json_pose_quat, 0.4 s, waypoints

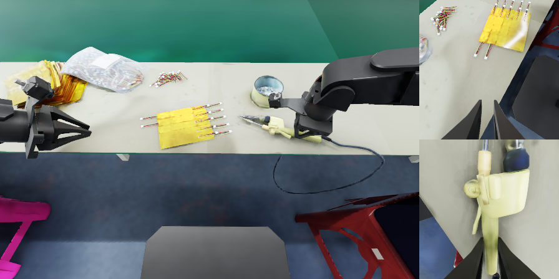R 477 -205 19, 1 1 -100, 95 -32 1, 17. L 438 303 83, 37 -61 -70, -86 -51 -2, 15. Base. Camera 217 26 426, 50 0 -86, 1 -100 0
{"right": {"position": [0.477, -0.205, 0.019], "rotation": [0.002, 0.813, 0.582, 0.007], "gripper": 0.017}, "left": {"position": [0.438, 0.303, 0.083], "rotation": [0.185, 0.800, -0.459, 0.339], "gripper": 0.015}, "base": [0.000, 0.000, 0.000]}

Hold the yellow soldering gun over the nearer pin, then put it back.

{"right": {"position": [0.472, -0.194, 0.040], "rotation": [0.017, 0.824, 0.566, -0.027], "gripper": 0.000}, "left": {"rotation": [0.184, 0.800, -0.459, 0.340], "gripper": 0.014}, "base": [0.000, 0.000, -0.003]}
